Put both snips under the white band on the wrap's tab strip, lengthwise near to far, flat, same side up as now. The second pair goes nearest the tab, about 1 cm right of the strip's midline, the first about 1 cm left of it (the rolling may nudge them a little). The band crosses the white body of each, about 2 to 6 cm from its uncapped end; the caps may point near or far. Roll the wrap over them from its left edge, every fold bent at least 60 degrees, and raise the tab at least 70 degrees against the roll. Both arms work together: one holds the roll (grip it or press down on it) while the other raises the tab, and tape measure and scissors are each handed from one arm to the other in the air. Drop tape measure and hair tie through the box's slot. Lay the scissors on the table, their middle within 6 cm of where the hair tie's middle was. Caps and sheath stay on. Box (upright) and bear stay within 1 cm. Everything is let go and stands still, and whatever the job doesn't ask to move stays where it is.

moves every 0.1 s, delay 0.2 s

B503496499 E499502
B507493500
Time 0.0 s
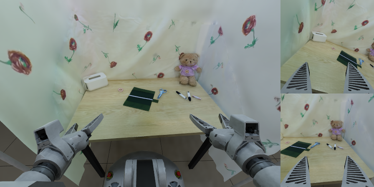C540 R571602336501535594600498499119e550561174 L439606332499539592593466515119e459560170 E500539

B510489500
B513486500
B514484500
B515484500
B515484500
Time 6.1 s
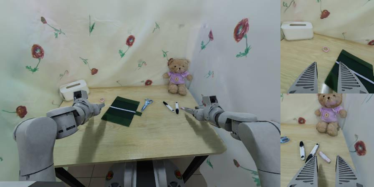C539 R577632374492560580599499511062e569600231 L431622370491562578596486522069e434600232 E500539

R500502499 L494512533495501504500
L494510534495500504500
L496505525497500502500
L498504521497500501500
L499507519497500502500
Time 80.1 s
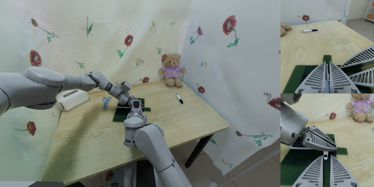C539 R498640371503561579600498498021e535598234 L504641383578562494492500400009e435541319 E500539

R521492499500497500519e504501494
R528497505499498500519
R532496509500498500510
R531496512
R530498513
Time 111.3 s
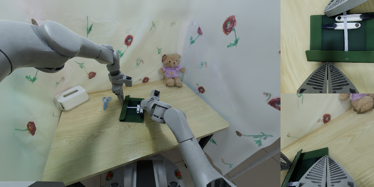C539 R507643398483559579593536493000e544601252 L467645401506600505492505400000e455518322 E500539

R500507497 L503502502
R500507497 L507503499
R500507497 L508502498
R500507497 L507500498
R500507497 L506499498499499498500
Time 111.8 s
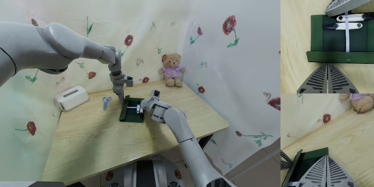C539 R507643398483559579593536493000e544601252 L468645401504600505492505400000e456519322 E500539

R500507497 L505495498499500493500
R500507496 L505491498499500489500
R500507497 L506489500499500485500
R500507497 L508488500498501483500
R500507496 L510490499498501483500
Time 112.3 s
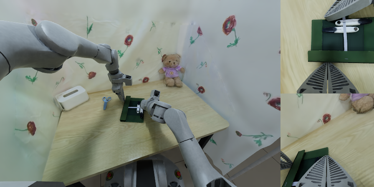C539 R507643398483559579593536493000e544601252 L469643401513599504492505400000e452518322 E500539

R500507496 L512494498499500484500
R499507497 L515496497499500490500
R499507496 L517497497499500495500
R499507496 L519497497
R498507496 L520497496499501500500
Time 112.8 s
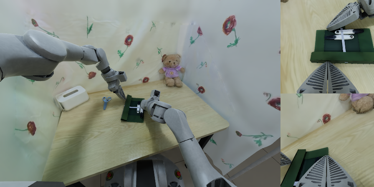C539 R506643401483559579593536493000e544600255 L471638403533594503494506400000e443521324 E500539

R497507496 L521497496500501501500
R496507496 L520498495500501501500
R495507496 L517499494499501502500
R495507496 L500500500500500500500 B500500500
R495507496 L500500500500500500500
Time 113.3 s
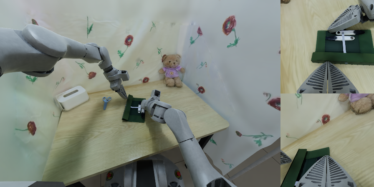C539 R507643401484559579593536493000e544600255 L474637404531595504494506400000e444518324 E500539

R496507496 L498501500
R497507496 L504501498
R497507496 L502500500
R497507496
R497508496 L494501500500501507500
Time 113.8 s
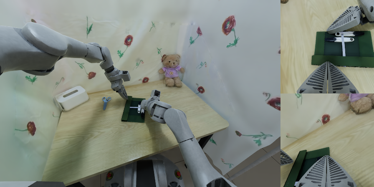C539 R507643401483559579593536493000e544600255 L474637403530595504494506400000e446517324 E500539

R497509496 L486501501501501515500
R497509496 L488503501501501517500
R497509496 L491505502501500516500
R497509496 L496505501501500510500
R497509496 L501507500501500505500
R497509495 L500509500500500504500
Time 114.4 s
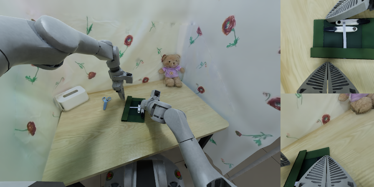C539 R506643401483559579593536493000e544600255 L468639404507600504493505400000e454515323 E500539

R497509495 L501510499500500504500
R497509496 L501509498500500503500
R497509496 L501508499
R498509495 L501508499
R498509495 L501508499
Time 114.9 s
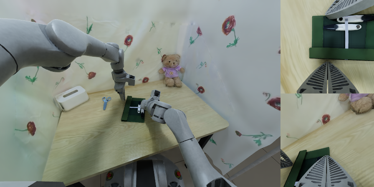C539 R506643401483559579593536493000e544600255 L468642404501600506493506400000e458517323 E500539

R497509495 L501507498
R497509495 L501507499
R498509495 L501505500
R498509495 L501503499
R497509495 L501502498
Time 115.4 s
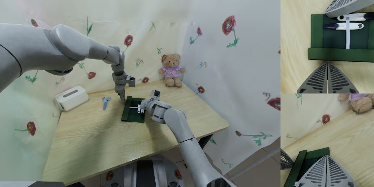C539 R506643401483559579593536493000e544600255 L468645404500600506493506400000e459519323 E500539

R497509495 L501502498
R498509495
R498509495
R497509495
R497509495
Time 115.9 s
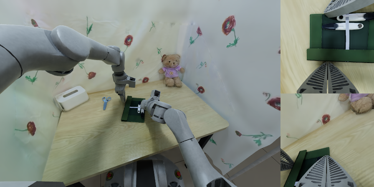C539 R506643401483559579593536493000e544600255 L468645403500600505493505400000e459520323 E500539

R498509495
R498509495 L500502500
R498509495 L500502500
R498509495 L500502500
R497509495 L500502500
R497509495 L500508500
R498509495 L500510500
R498509496 L500506500
R498509496 L500503500
R498509496 L500500500
R498509496 L500498500
R498509496
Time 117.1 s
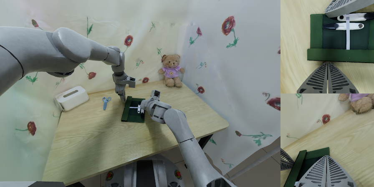C539 R508643400484559579593536492000e544600253 L470645403501600506492506401000e461520322 E500539

R498508496 L499501501
R498508496 L500504501
R498509496 L500505501
R498509496 L500500500
R498508496 L500500500
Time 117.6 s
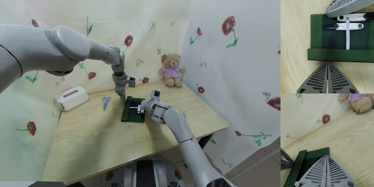C539 R508643400484559579593536492000e544600253 L470645403500600506492506401000e461519322 E500539

R498508496
R498509496
R498509496 L501502499
R498508496 L501502499
R498508496 L501502500
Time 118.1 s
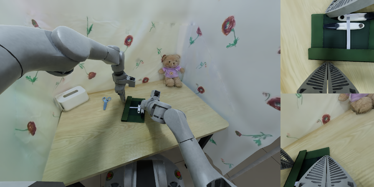C539 R508643400484559579593536492000e544600253 L470644403500600506492506400000e461520322 E500539

R498509496 L501502500
R498509496 L500502500e497497502
R498508496 Le497496502
R498508496 L499503500
R498509496 L500502501
R498509496 Le499497502
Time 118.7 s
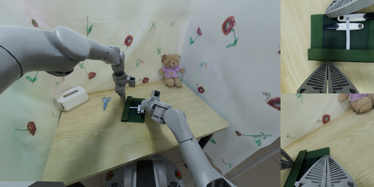C539 R508643400484559579593536492000e544600253 L470644403500600506492506401000e460520322 E500539

R498508496
R498509496 L499502500
R498509496
R498508496
R498508496
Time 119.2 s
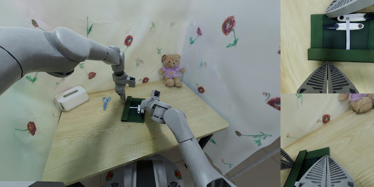C539 R508643400484559579593536492000e544600253 L470644403500600505492505400000e460520322 E500539

R498509496
R498509496 L500502500
R498508496 L500502500
R498509496
R498509496 L500501502
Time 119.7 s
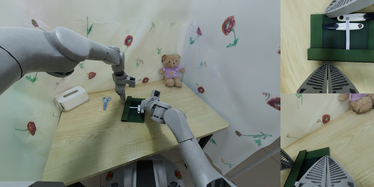C539 R508643400484559579593536492000e544600253 L470644403500600505492505400000e460520322 E500539

R498508496 L500501502
R498508496
R498509496 L500502500
R498509496 L500502500
R498508496
R498508496
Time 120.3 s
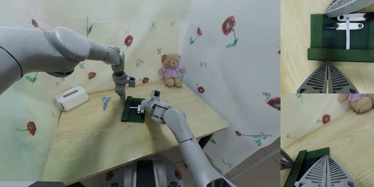C539 R508643400484559579593536492000e544600253 L470644403500600505492505400000e460520322 E500539

R498509496
R498509496
R498508496 L500503501
R498508496 L500503501
R498509496 L500503501
R498509496 L501503500
R498508496 L501510498e500504502
R498508496 L501511498e500505502
R498509496 L499511497
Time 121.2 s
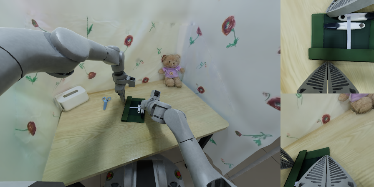C539 R508643400484559579593536492000e544600253 L470645403500600506492506401000e460520322 E500539

R498509496 L499507498
R498509496 L499504498
R498509496 L499501497
R498509496 L499502497e498493502
R498509496 L499502498
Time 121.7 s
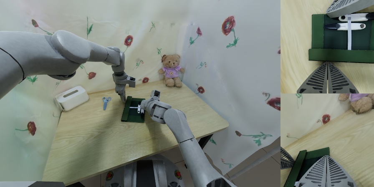C539 R508643400484559579593536492000e544600253 L471645404501600506492506401000e460521322 E500539

R498508496 L500503500
R498508496 L500505500
R498509496 L500500500
R498509496 L500500500500500500500
R498508496
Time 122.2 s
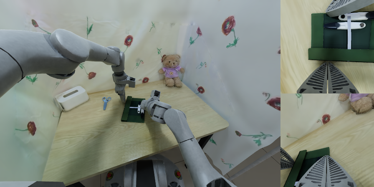C539 R508643400484559579593536492000e544600253 L470645403500600506492506401000e460520322 E500539

R498508496 L499502500
R498509496 L499502500
R498509496 L499502500
R498508496
R498508496
R498509496
R498509496
R498508496
R498508496
R498509496
R498509496
R498508496
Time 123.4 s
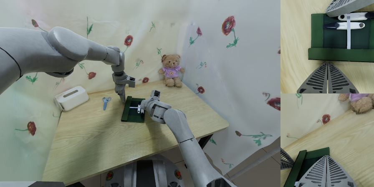C539 R508643400484559579593536492000e544600253 L470645403500600506492506401000e459519322 E500539

R498508496
R498509496
R498509496
R498509496
R498508496
R498508496
R498509496
R498509496
R498509496
R498508496
R498509496
R498509496
R498508496
R498508496
R498509496
R498509496 L500503501
R498508496 L500503501
R498509496 L501503500
R498509496 L501503499
R498508496 L501509499
R498508496 L500511500
R498509496 L500507501
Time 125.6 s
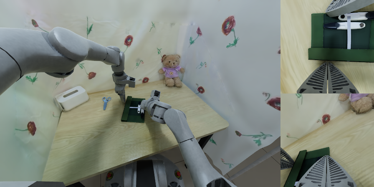C539 R508643400484559579593536492000e544600253 L470645403500600506492506401000e459520322 E500539

R498509496 L500504501
R498509497 L500501501
R498509497 L500498501
R498509496
R498508496 L499500502
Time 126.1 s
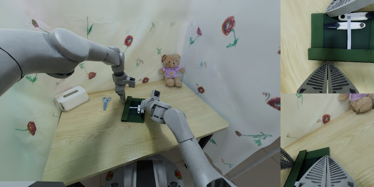C539 R508643400484559579593536492000e544600253 L470645403500600506492506401000e459520322 E500539

R498508497 L499503502
R498509497 L499505502
R498509496 L500500500
R498508496 L500500500
R498508497 L499500502
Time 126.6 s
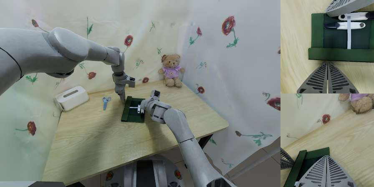C539 R508643400484559579593536492000e544600253 L470645403500600506492506401000e459520322 E500539

R498509497 L499501502
R498509496 L499502501
R498508496 L500502501
R498508497 L499502501
R498509497 L500502500
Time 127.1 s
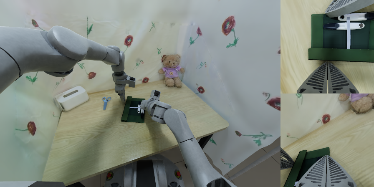C539 R508643400484559579593536492000e544600253 L470644403500600507492507401000e459519322 E500539

R498509496 L500502500
R498508496 L500502500
R498508497 L500502500
R498509497
R498509496
R498508496
R498508497
R498509497
R498509496
R498508496
R498508497
R498509497
R498509496
R498508496
R498508497
R498509497 L500502501
R498509496
R498508496
R498508497
R498509497 L500502500
R498509496 L500502500
R498508496
R498508497
R498509497
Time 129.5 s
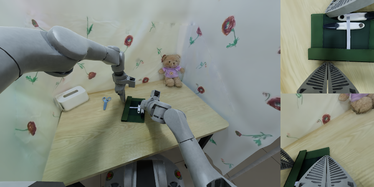C539 R508643400484559579593536492000e544600253 L470644403500600506492506401000e459519322 E500539

R498509496 L500502500
R498508496 L500503499499500500500
R498508497 L500503499
R498509496 L501503499
R498509496 L502504499
R498508497 L501504499
R498508497 L501504499
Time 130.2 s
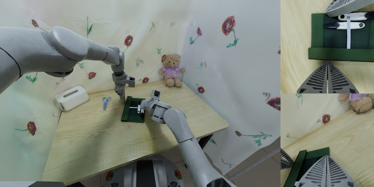C539 R508643400484559579593536492000e544600253 L470644403500600506492506401000e459519322 E500539

R498509496 L501503500
R498509496 L500503500
R498508497 L500503500
R498508497 L500503500
R498509496 L500500500
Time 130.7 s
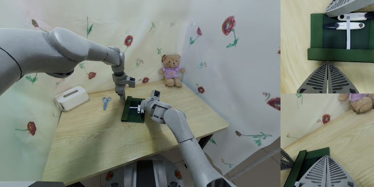C539 R508643400484559579593536492000e544600253 L470645403500600506492506401000e459520322 E500539

R498509496
R498508497
R498508496
R498509496
R498509497
R498508497
R498508496
R498509496 L502502501
R498509496 L505502500
R498508496 L507502500
R498508497 L508502499499499499500
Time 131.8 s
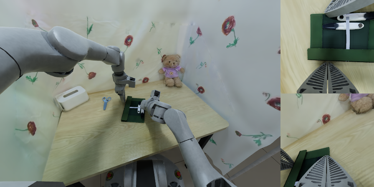C539 R508643400484559579593536492000e544600253 L470644403500600506492506401000e459519322 E500539

R498509497 L506502500499499498500
R498509496 L504503499499500497500
R498509496 L504502499499500496500
R498508497 L503501499499500496500
R498508496 L505496500499501492500
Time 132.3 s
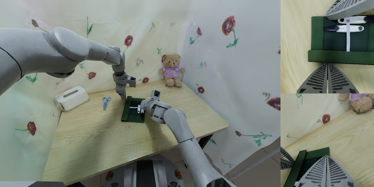C539 R508643400484559579593536492000e544600253 L472644403502600506493506400000e459519322 E500539

R498509496 L506493500499501488500
R498509496 L508490500499501485500
R498508497 L510490500498501483500
R498508496 L513491499498501482500
R498509496 L514495499498501483500
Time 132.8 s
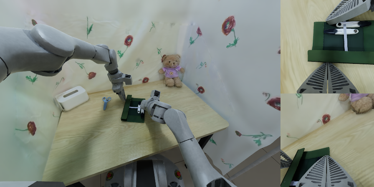C539 R508643400484559579593536492000e544600253 L472641403519598504493506400000e450518323 E500539

R497509496 L517497498499501490500
R497509496 L511502497
R497509496 L511500498
R497509496 L508499500500500502500e508496502
R497509496 L508500500500500503500
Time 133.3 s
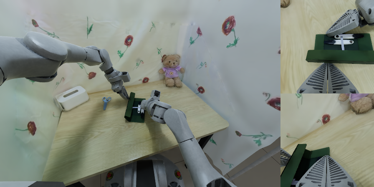C539 R509643400484559579593536492000e544600253 L479638402536593503492506400000e445520323 E500539

R497508496 L510497501500500503500
R497509496 L508499501500500504500
R497509496 L507500501500500504500
R497509496 L507500500500500503500
R497509496 L505501500
